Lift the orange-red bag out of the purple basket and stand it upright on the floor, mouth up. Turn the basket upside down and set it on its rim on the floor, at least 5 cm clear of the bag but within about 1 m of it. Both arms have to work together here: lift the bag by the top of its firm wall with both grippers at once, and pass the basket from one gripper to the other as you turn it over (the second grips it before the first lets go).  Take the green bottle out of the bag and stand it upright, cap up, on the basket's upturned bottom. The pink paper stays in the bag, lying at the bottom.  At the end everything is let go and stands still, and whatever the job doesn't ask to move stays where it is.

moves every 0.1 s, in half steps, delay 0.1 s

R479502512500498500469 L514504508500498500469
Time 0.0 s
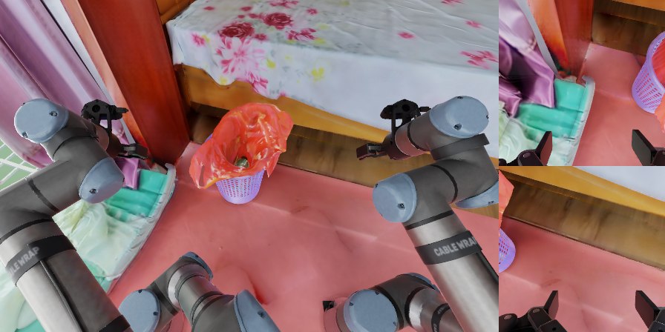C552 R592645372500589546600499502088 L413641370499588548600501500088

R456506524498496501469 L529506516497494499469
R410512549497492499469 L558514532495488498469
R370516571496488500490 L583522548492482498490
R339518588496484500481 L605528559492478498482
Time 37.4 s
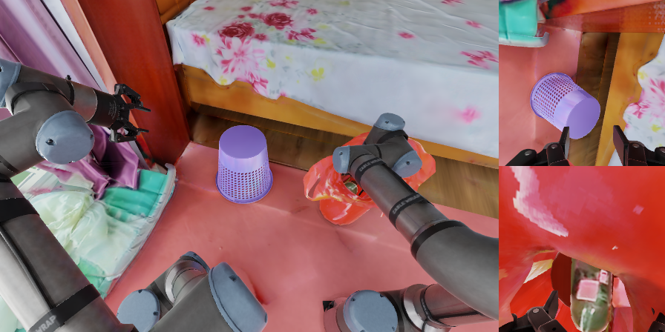C552 R594711382487599490424497565088 L431616382534575556512437577053

R502592495
R500560496
R500538496
R500520496
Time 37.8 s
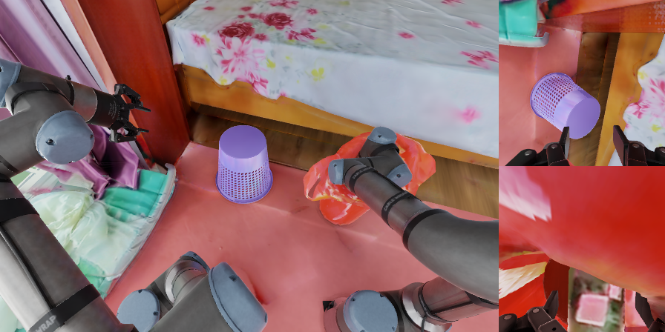C552 R594720382487599490424497565088 L431616382534575556512437577053

R501510497
R501506497
R501504497
hold
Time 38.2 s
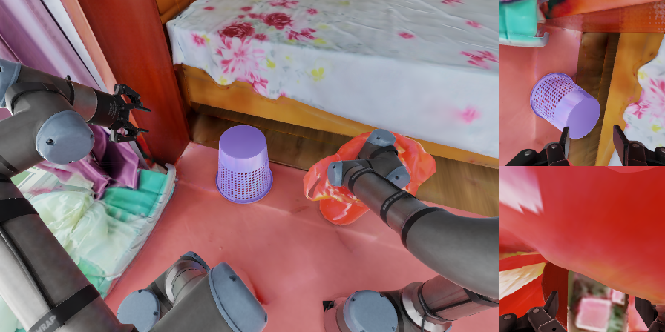C552 R594722382487599490424497565088 L431616382534575556512437577053

hold
hold
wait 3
R500498500502500499460
R500498500502500499460
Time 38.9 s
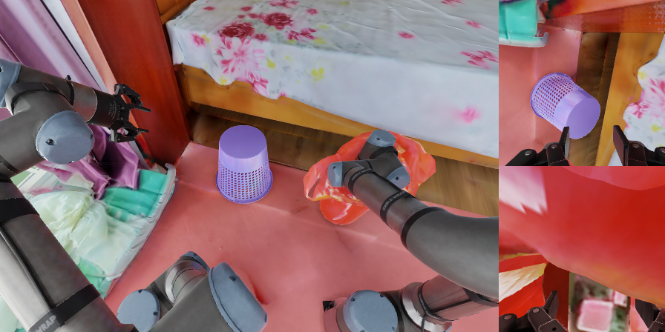C552 R594723382487599490424497565088 L431616382534575556512437577053

R500498500502500499460
hold
R498498501500500500460
R498498501500500500460
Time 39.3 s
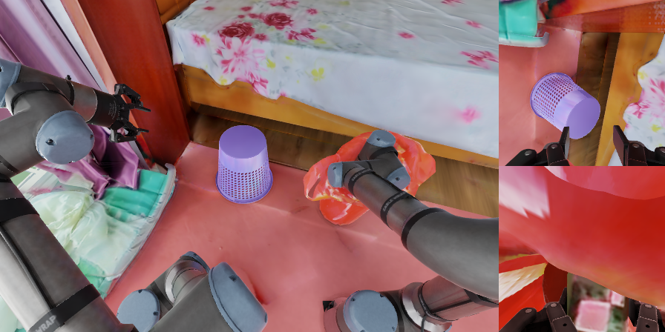C552 R594722382488599491424497564064 L431616382534575556512437577053

R498482501500500500460
R500464500500500500460
R501430502
R502402504
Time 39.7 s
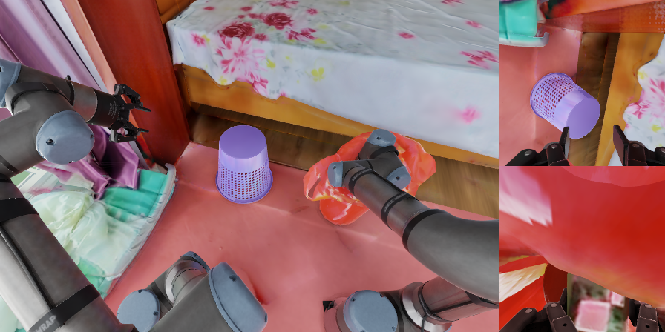C552 R594720381488599491424497564064 L431616382534575556512437577053

R500364504
R500334504
R501310502
R501296502
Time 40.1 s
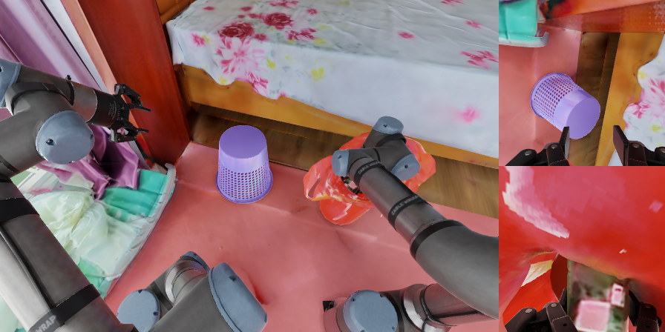C552 R594703382488599491424497564064 L431616382534575556512437577053

R500290500
R502286499
R502286499
R502284499
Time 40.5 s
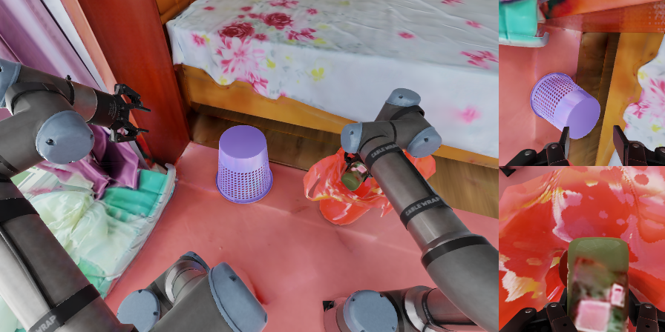C552 R594678383488599491424497564064 L431616382534575556512437577053

R489288504506498499490
R474292510512494498490
R430328527531484494490
R391362543550476491490
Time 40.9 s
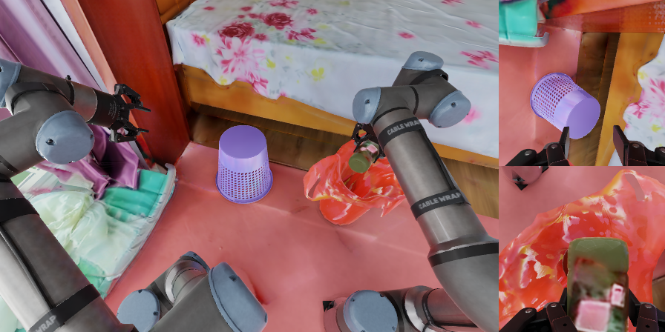C552 R592653384489599494423495563064 L431616382534575556512437577053

R354410559565466490490
R329444571577460487490
R314472577584458486490
R306488579588456486490
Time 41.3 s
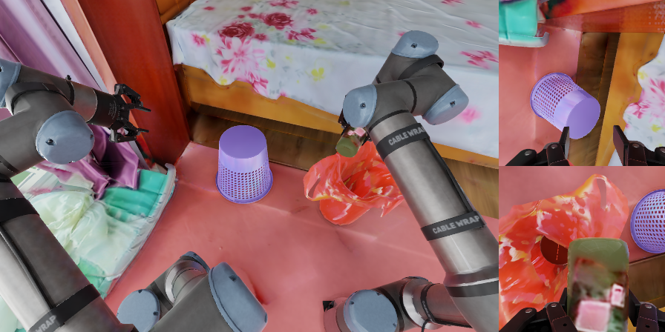C552 R577643390493598516415485551064 L431616382534575556512437577053

R301494579588456486490
R299498578588456486490
R299498578588454486490
R298498576590454485490
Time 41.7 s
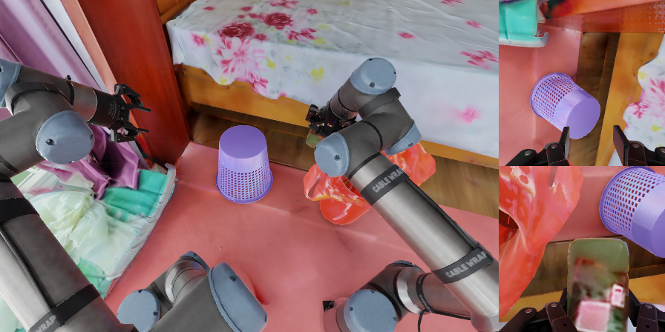C552 R551642401492584553406476523064 L431616382534575556512437577053

R298498576590454485490
R299498574590454485490
R299502574589456483490
R300502573589456483490
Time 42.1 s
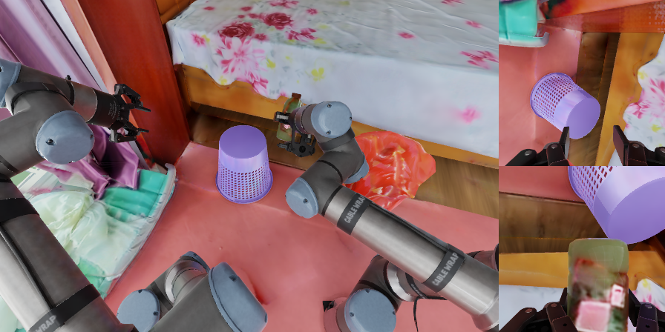C552 R526642411483559579402479495064 L431616382534575556512437577053

R304514571587456484490
R307526569587458484490
R343556554572466486490
R374580544560472488490
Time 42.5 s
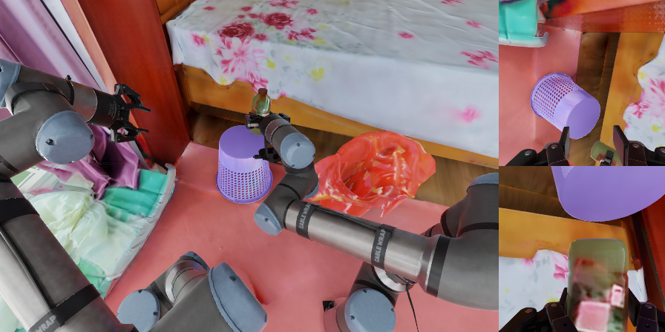C552 R502643420470530590405491472064 L431616382534575556512437577053

R415590528541482491490
R448588517525488496490
R473566508514494497490
R487544505505496497490
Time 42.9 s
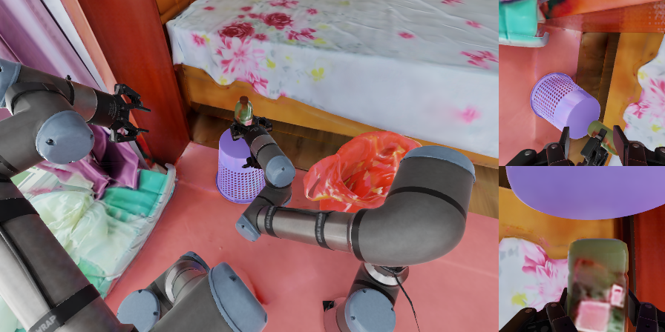C552 R493651424464517592407498464064 L431616382534575556512437577053

R494526501
R496516502
R498510501
R498508501
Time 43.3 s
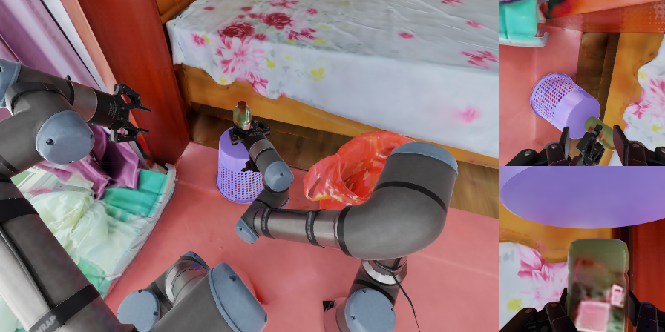C552 R491655424463515592407500463064 L431616382534575556512437577053

R499506503
R501504502
hold
hold
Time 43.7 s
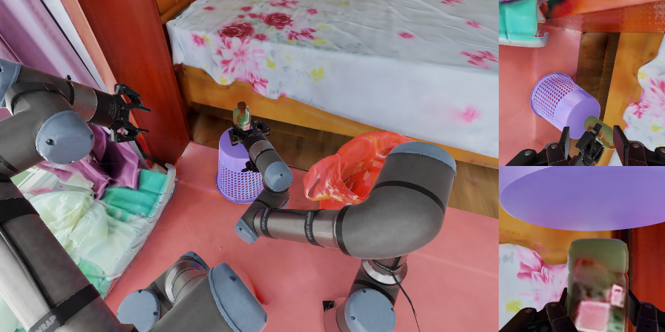C552 R491656424463516592407500463064 L431616382534575556512437577053

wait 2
R499512498
R499526498
R499532498
R500534500
R500524500
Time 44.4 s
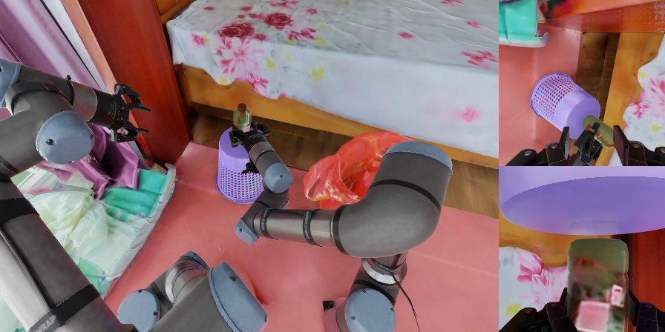C552 R492659424463516592407500463064 L431616382534575556512437577053

R500516500
R500508500
R500504500
hold
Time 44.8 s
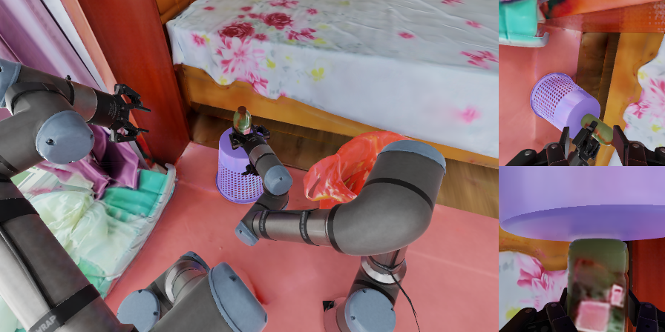C552 R492660424463516592407500463064 L431616382534575556512437577053

hold
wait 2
R500500500501500502524
R500500500501500502524
R500500500500500500524
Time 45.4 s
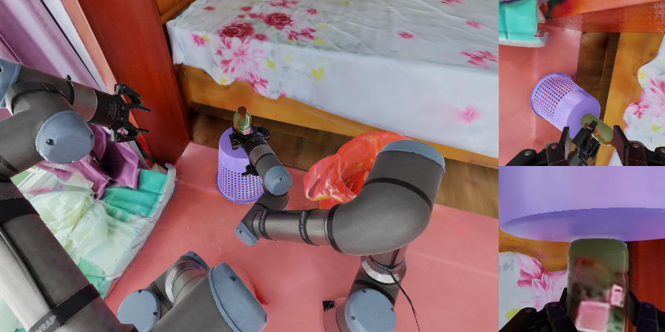C552 R492661424463516592407500463064 L431616382534575556512437577053

R500500500500500500524
R506500485500500500523
R511500471500500500507
R520498446
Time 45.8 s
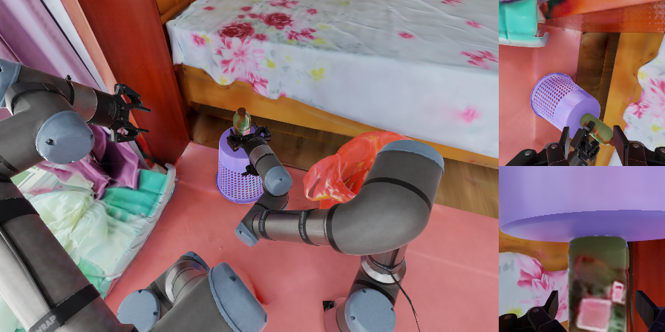C552 R492661423463516592407500463088 L431616382534575556512437577053

R528496426
R538486402
R546478384
R549454377
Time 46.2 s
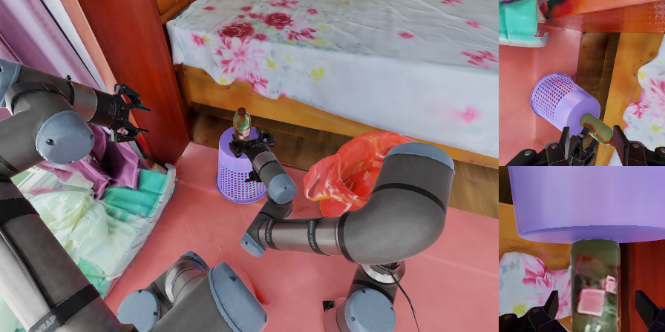C552 R495660414463516592407500463088 L431616382534575556512437577053

R551436376
R544432394
R537434414
R525452441
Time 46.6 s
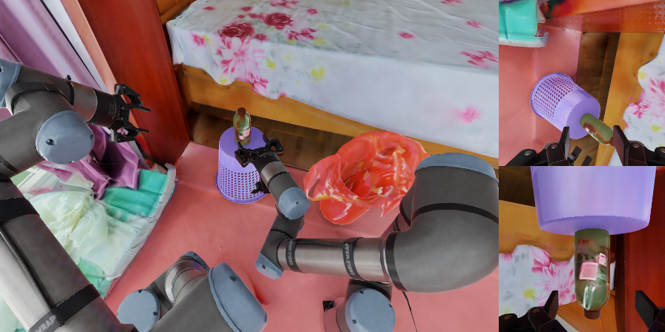C552 R501653400463515592407500463088 L431616382534575556512437577053

R517470464
R510484481
R504492491
R503496496
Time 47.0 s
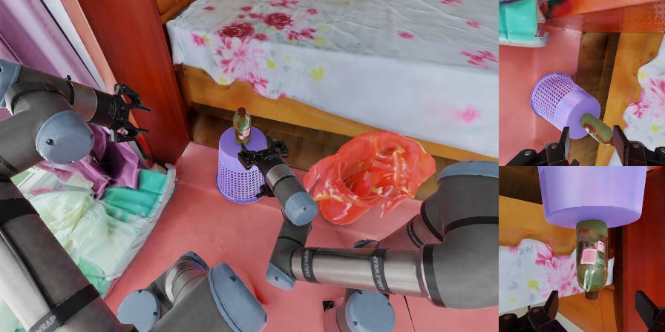C552 R503650396463515592407500463088 L431616382534575556512437577053

R501496497
hold
hold
hold
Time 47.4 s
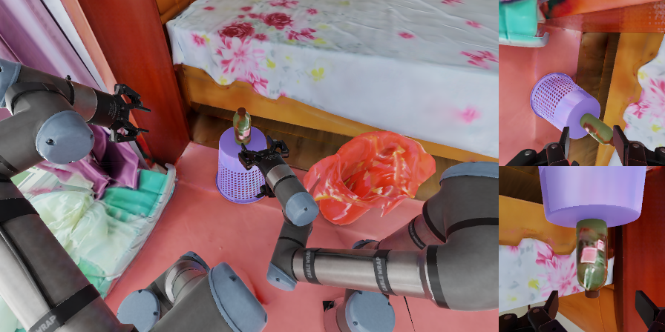C552 R503649395463515592407500463088 L431616382534575556512437577053

hold
hold
hold
hold
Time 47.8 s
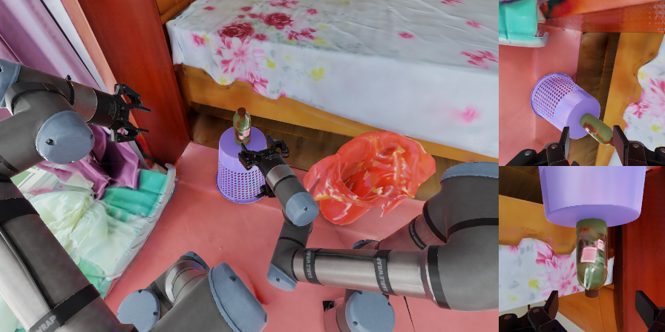C552 R503649395463515592407500463088 L431616382534575556512437577053

hold
hold
hold
hold
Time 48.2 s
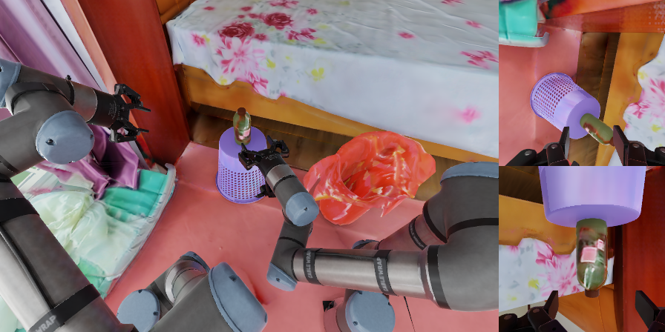C552 R503649395463515592407500463088 L431616382534575556512437577053

hold
hold
hold
hold
